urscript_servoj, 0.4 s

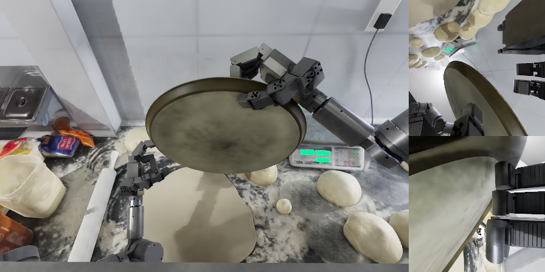R joints -55 65 -150 128 148 28 119, 381 -51 576, -44 83 -35, -89 -45 5, 0, tips -59 -77 127, -56 -79 95, -31 -89 85, -6 -90 64. L joints -98 -93 -39 49 128 -79 -44, 442 138 285, 10 -97 23, 99 11 4, 73, tips -59 71 137, -72 151 129, -51 180 130, -11 105 31. Torso joints 193. Base. Camera 59 0 803, 69 1 -72, 1 -100 -1
servoj([-0.9580, 1.1304, -2.6094, 2.2307, 2.5860, 0.4865, 2.0688]) # right
rq_move(255) # right
set_thumb([-0.059, -0.077, 0.127]) # right
set_index([-0.056, -0.079, 0.095]) # right
set_middle([-0.031, -0.089, 0.085]) # right
set_ring([-0.006, -0.090, 0.064]) # right
servoj([-1.7190, -1.6191, -0.6797, 0.8618, 2.2316, -1.3742, -0.7624]) # left
rq_move(111) # left
set_thumb([-0.059, 0.071, 0.137]) # left
set_index([-0.072, 0.151, 0.129]) # left
set_middle([-0.051, 0.180, 0.130]) # left
set_ring([-0.011, 0.105, 0.031]) # left
set_torso([0.193])
set_base([0.000, 0.000, 0.0000])

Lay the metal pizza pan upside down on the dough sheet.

set_thumb([-0.059, -0.076, 0.127]) # right
set_middle([-0.031, -0.088, 0.085]) # right
servoj([-1.7104, -1.6316, -0.6739, 0.8993, 2.2317, -1.3587, -0.7206]) # left
rq_move(107) # left
set_thumb([-0.060, 0.072, 0.137]) # left
set_ring([-0.012, 0.105, 0.030]) # left
set_base([0.000, 0.000, -0.0001])
